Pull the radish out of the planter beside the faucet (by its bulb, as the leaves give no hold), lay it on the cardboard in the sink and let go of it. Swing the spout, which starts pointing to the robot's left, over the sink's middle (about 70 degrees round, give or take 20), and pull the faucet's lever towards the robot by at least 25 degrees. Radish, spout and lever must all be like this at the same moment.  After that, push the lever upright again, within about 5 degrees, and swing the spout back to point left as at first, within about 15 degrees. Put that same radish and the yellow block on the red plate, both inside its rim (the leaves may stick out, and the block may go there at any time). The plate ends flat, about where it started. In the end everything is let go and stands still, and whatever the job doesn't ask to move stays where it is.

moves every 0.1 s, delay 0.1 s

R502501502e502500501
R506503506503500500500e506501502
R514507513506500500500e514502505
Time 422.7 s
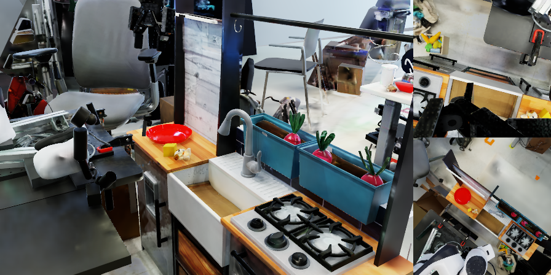C523 R461553500488597481430505571087e358444499

R525511521510501499500e524504508
R537515527514501498500e534506511
R549519531516501497500e544509515
R559523532518501496500e553513517
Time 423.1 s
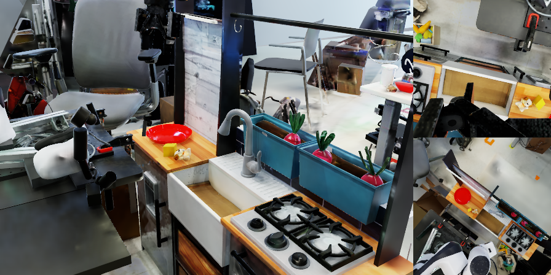C523 R466556507489599491431499573087e363445500

R569527532518502495500e559518520
R577530531518503493500e564523522
R584533528518503491500e567528524
R589536525516504489500e568534526
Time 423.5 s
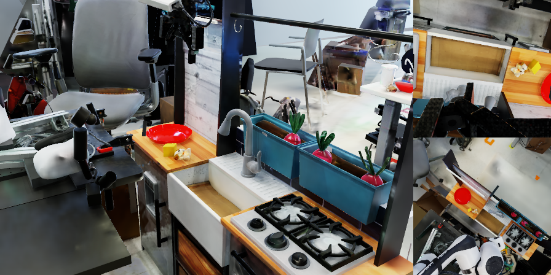C523 R483563517495599511434488574087e377449505

R592539520514505487500e567539527
R593541515512506485500e565545527
R591543509509506484500e562549526
R588545503507506484500e558553525
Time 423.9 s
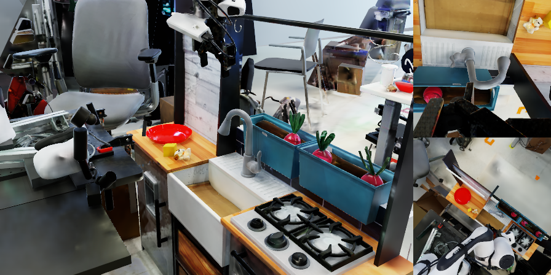C523 R507573524509596528438484577087e394459511

R584546497505506483500e554555524
R578546493502506483500e549557523
R571545489500506484500e543557521
R563543488499506485500e537555519
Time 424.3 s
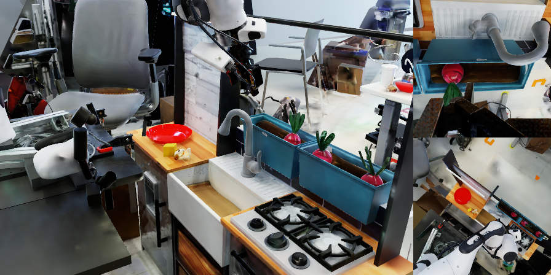C523 R528587523526591533443487581087e408472517

R555539487498505486500e531552517
R547535487497505487500e526547514
R538530488496504489500e521541511
R531523490496503491500e516534509
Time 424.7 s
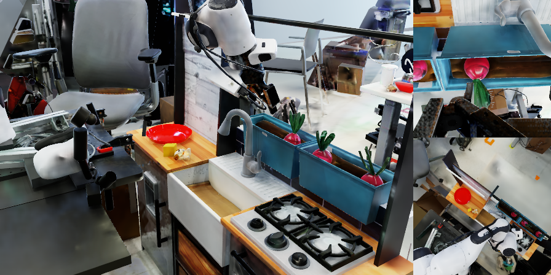C523 R541598520539587530448493585087e416485521

R523515493497501493500e511525507
R517507495497500495500e507517505
R513502497498499496500
R510500497498499496500
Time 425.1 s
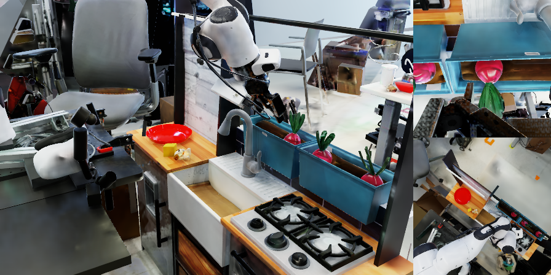C523 R545603518543586528450497586087e419491523

R508499498498499497500
R507500497498499497500
R505501498
R504502499
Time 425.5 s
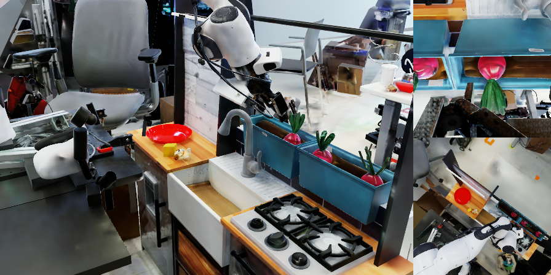C523 R547603518545585528449499586087e420492523

R502502499
hold
hold
hold
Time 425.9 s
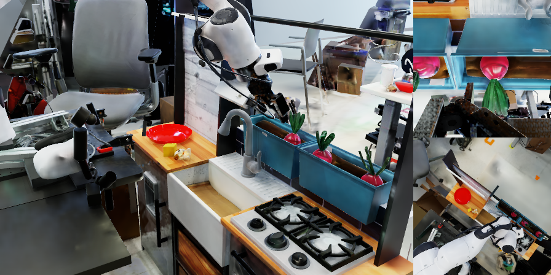C523 R548603518545585527449500586087e420493523

hold
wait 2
R509508504499501503484
R519516508498501505484
R525526511497501506487
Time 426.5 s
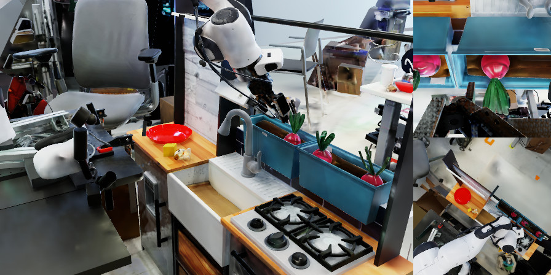C523 R549603518546585526449501586080e421494524

R526535512497500507500
R523539511498500506500
R520538508499500505500
R515529504500501504500
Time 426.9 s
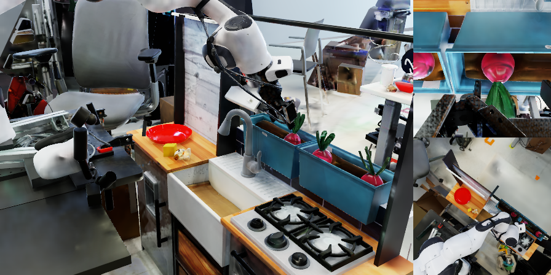C523 R555611522543587524449502586071e424505525

R513523502501501504500
R511519501501501504500
R510516501501501504500
R508515500501501504500
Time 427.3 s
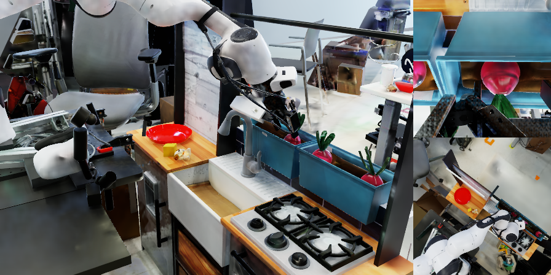C523 R559618524543587524449502586071e426514524

R505512499501501504500
R504511499501501504500
R504510498501501504500
R504510499501501504500
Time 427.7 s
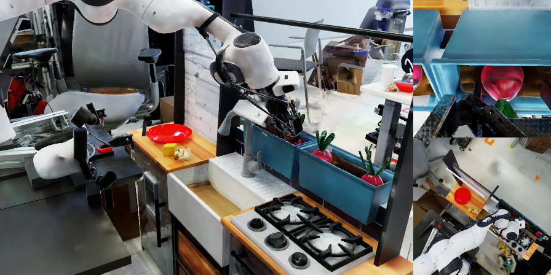C523 R560621525543587524449502586071e427519523

R503511498501501504500
R502510498500501504500
R501508497500501504500
R500505497501501504500
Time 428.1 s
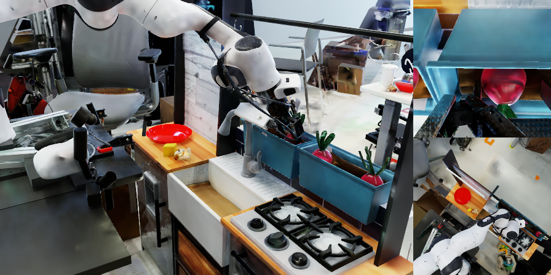C523 R562623525543587524449502586071e427522523

R500504496501501504500
R499503496501501504500
R499503496501501504500
R499502496501501504500
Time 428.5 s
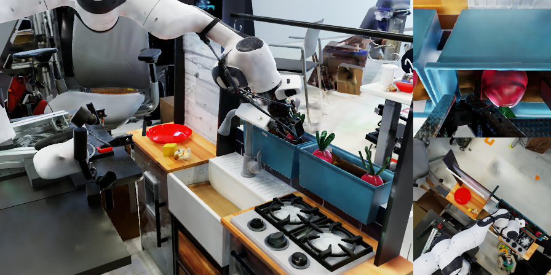C523 R562624525542587524449502586071e427523522

R499501498501501502460
R499501500500500501460
R499501502500500500460
R499501503500500500460
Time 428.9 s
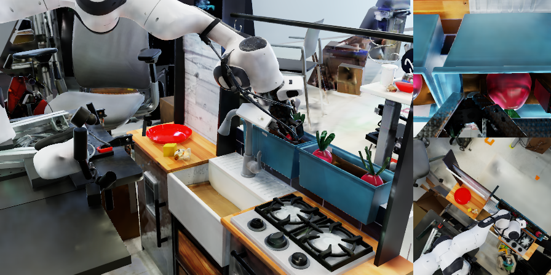C523 R562624524540588524449500586055e428524521

R498502502500500500460
R498502502500500500460
R498502502500500500460
R498502502
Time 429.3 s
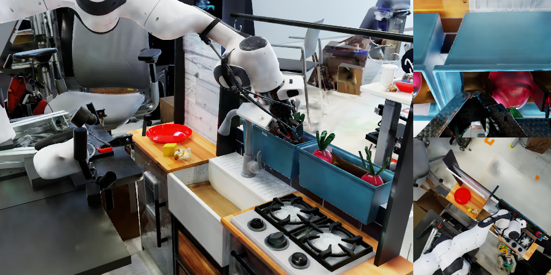C523 R562624524541588524449500586050e428524521

R498502502
R498502502
R498502502
R498502501
R498502501
R498502501
R498502501
R498502501
R498502501
R498502501
R498502501
R497488501
R496474500
R495459499
R493445497
R480440489500501501490
R465443482499502503490
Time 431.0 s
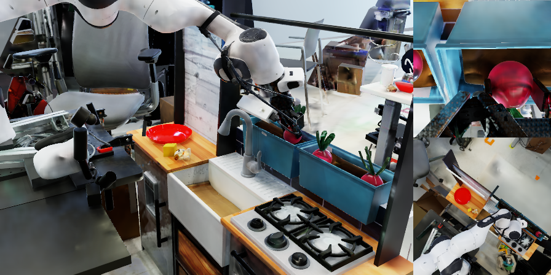C523 R563616525542588524449500586050e427518522

R451459476499502504490
R441474474498502505490
R437485473498502504490
R447489477498501502490
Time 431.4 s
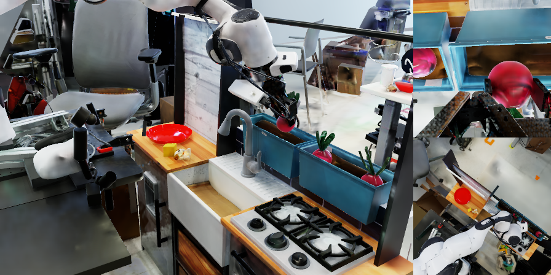C523 R554607521539589522452499588050e423504525

R449491478499502501490
R449492479499503500490
R447493477499504500490
R456491481499503499490
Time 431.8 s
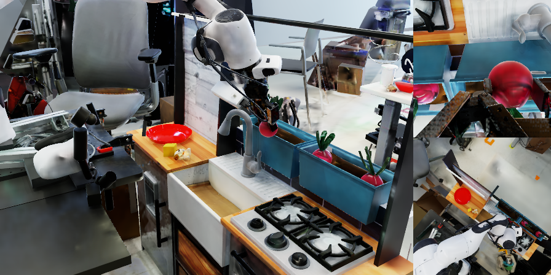C523 R541609516536591520454499589050e419494527

R458497485499503500490
R459503489499504500490
R457511490499505500490
R466507491499504499490
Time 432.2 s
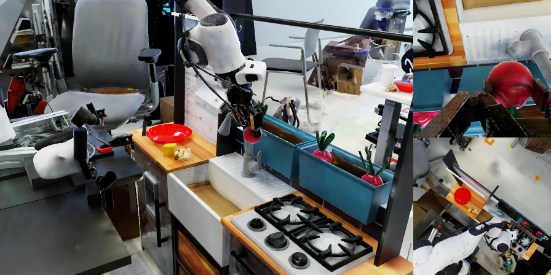C523 R529613513533593518457498590050e416489529

R471512494498504500490
R476516497498504500490
R477522499498505500490
R483518497498504499490
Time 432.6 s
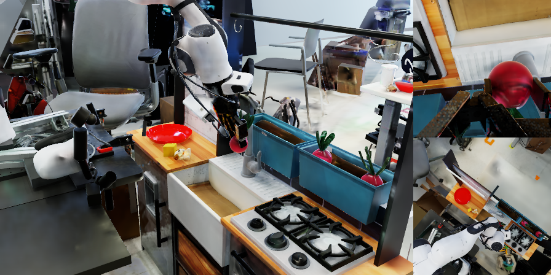C523 R520621515530594516460497592050e415489531

R485523496497505499490
R487527496497505499490
R486532497497506500490
R490525495497505499490
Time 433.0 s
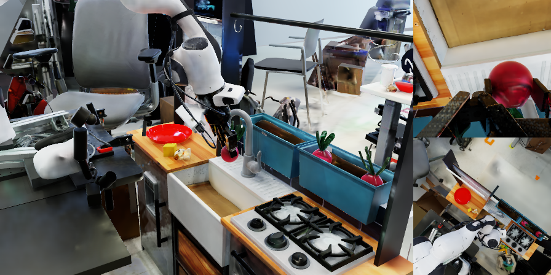C523 R514631518528595515463496593050e416493533

R492526496496505499490
R494528498497506499490
R494532500497507499490
R498525497497507499490
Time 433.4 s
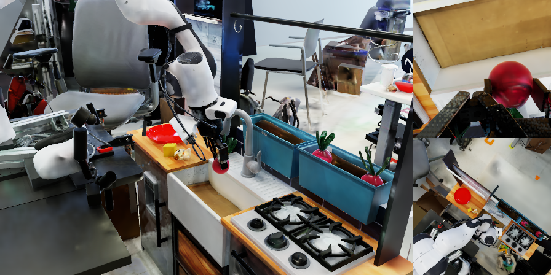C523 R508642520525596513466497594050e418498535

R501528496497506499490
R504531496497506498490
R506532497497506498490
R511536496497506497490
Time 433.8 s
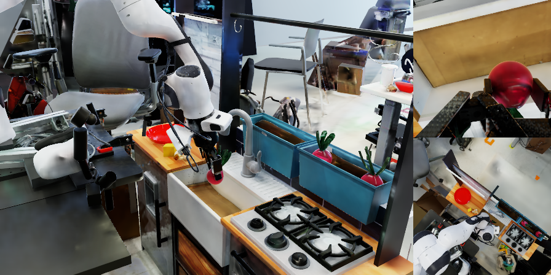C523 R504653522522597511469496595050e419506537

R515536494497505497490
R518528493497504496490
R520524491498504496490
R521520491498504495490
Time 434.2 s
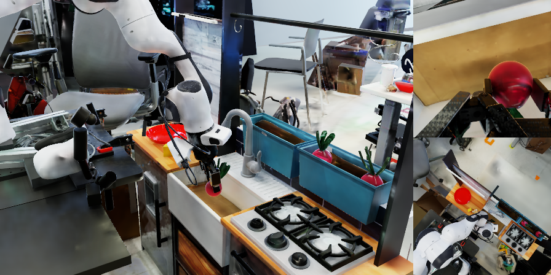C523 R503664524520597509470497595050e420516538

R521516491499503495490
R520513490499503495490
R519509490499503495490
R518506490499503496490
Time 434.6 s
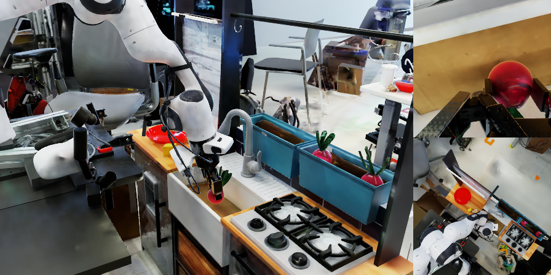C523 R505671524521597509470498596050e421523538

R517504491499503496490
R516503491499503496490
R516503490499503496490
R515504490499503496490
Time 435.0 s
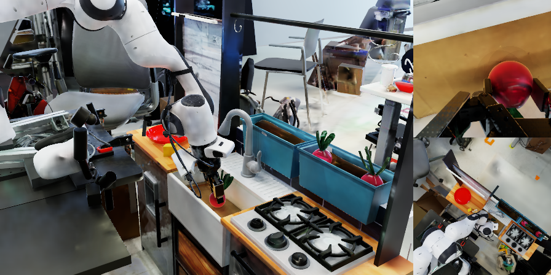C523 R507674525521597509471498596050e421527538

R515501489499503496490
R514499489499503496490
R513497489499502496490
R512497489499502497490
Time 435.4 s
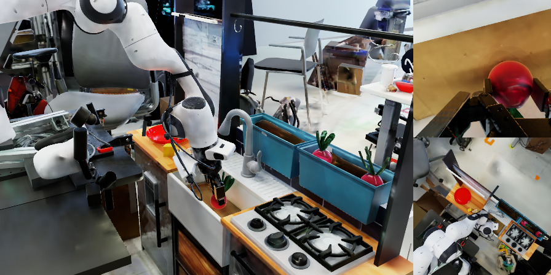C523 R507675525522597509471498596050e422529537

R511497489499502497490
R510497489498502497522
R509497490498502497522
R506497493499502498522
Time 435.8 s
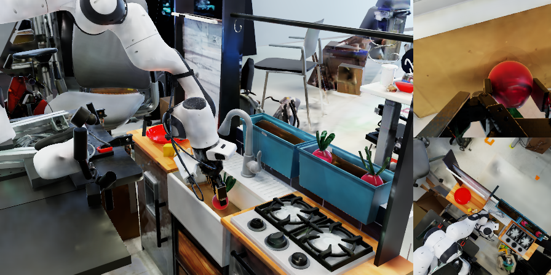C523 R509675523523597508472499596053e422529537

R503498497500501499515
R502498499500501499507
R501498500
hold
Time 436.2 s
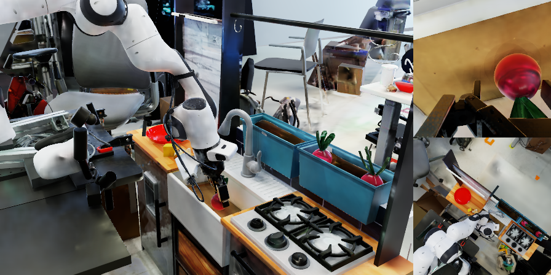C523 R510675522525597507474500596072e422530536

hold
hold
hold
hold
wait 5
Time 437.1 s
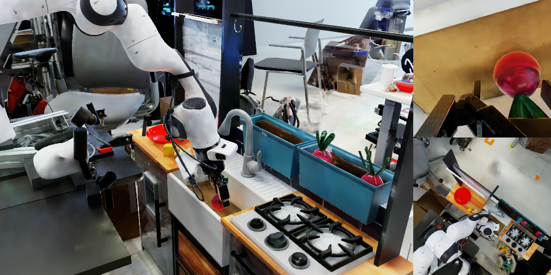C523 R511675522525597507474500597072e422530536

R498500499
R498500499
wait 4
R496485499
R492470499
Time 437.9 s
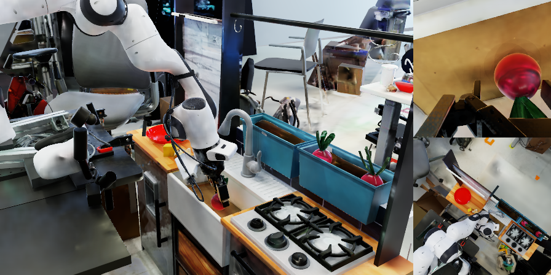C523 R510675522525597507474500596072e422529537

R487448498
R481430499
R478417501503502501500
R474412504505504502500
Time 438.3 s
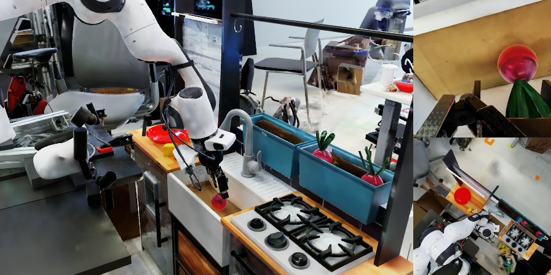C523 R509664520527596505474502596072e421520538

R476434505505503502500
R477436511508508502500
R479437515510513502500
R483431520513519501500
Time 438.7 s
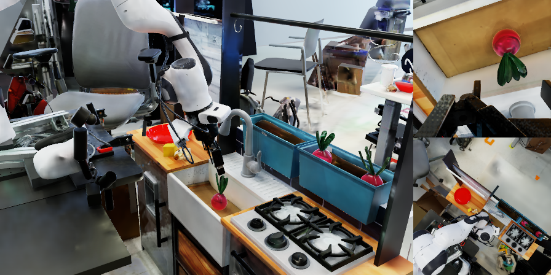C523 R507644520529596506479500598072e416500539

R486426524515522501500
R487424527517523501500
R486424528518524501500
R489426530518523501500
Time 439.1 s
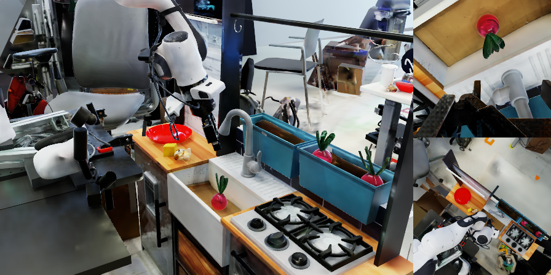C523 R506624525533594509499490600072e408485539

R491429532517523502500
R499444537514517502500
R506460540511512503500
R507476535508508503500
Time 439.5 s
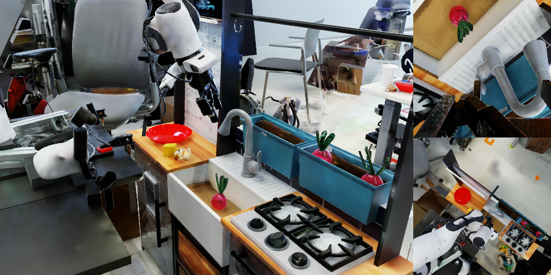C523 R507605534539591515519477595072e399474538

R514493533505505504500
R522502533503503504500
R525513527502501503500
R525523519
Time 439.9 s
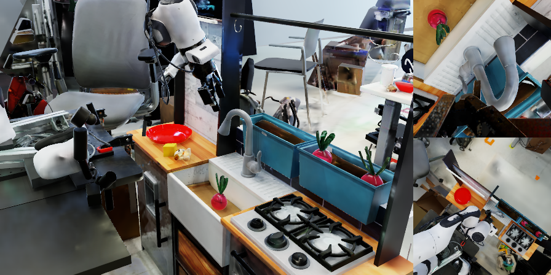C523 R510601544538591517523472593072e397473540

R522531513
R521534511502501503500
R521532511503502502500
R521528510503502502500
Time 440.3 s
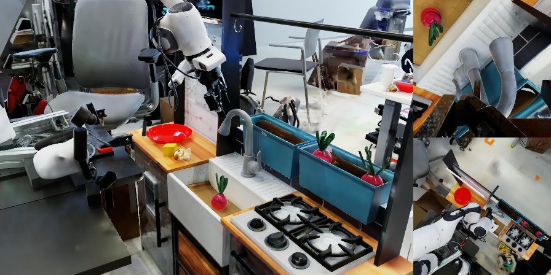C523 R513609547537591516523475594072e401480544

R518518509503501501469
R515510509504501501469
R512505509504501501472
R510502508504501501481
